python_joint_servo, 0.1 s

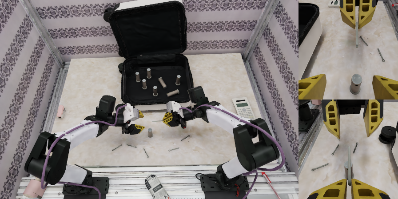R joints 20 86 46 -17 -61 -52, 243 -57 141, -6 91 -41, 100 5 -3, 3. L joints -22 81 36 4 53 35, 244 48 132, 9 -90 -42, -100 -9 -1, 51. Camera -174 -15 977, 54 3 -84, -2 -100 -4
right.servo_j([0.343, 1.498, 0.808, -0.296, -1.067, -0.907])
right.gripper.move(0.003)
left.servo_j([-0.376, 1.422, 0.636, 0.065, 0.920, 0.616])
left.gripper.move(0.051)

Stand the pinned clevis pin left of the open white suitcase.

right.servo_j([0.283, 1.492, 0.555, 0.170, -1.100, -0.718])
right.gripper.move(0.000)
left.servo_j([-0.373, 1.489, 0.635, 0.054, 0.964, 0.693])
